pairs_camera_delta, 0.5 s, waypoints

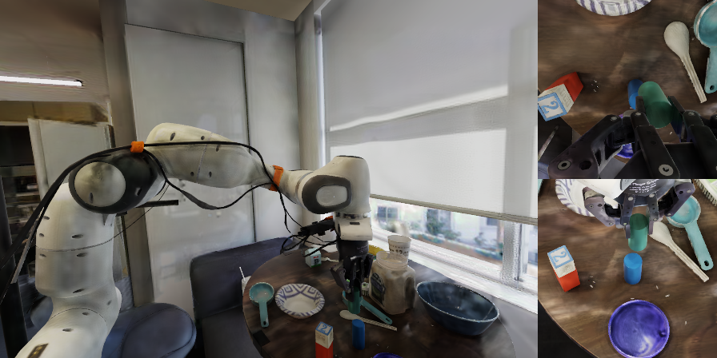R 215 290 549, 7 99 10, 85 -11 51, 29. Camera 471, -5 -99 -9

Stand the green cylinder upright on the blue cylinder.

position x=+3 y=+4 z=-23 rotation rx=-0.3 ry=+0.0 rz=+1.0 grip=-29
